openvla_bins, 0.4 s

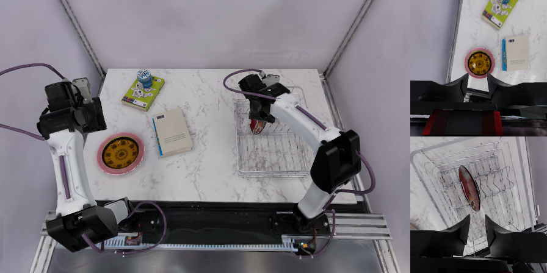R 221 -74 915, 34 -7 94, 92 21 -32, 35. L -361 -39 802, -12 -17 98, 98 -18 9, 49. Camera 928, -2 -51 -86

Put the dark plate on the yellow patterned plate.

140 125 154 129 126 127 108 128 128 128 128 128 128 149
